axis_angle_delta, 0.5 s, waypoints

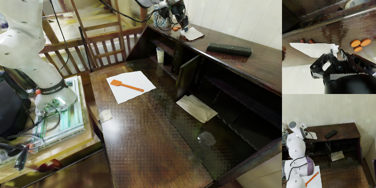R 831 -41 278, 47 -14 -87, 30 96 0, 38. Camera 241 -650 523, 26 66 -71, 89 -44 -8

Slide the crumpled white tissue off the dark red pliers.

position: 0.1 -0.1 -0.4; rotation: -0.66 -0.60 -0.46 0.9; gripper: 3.8
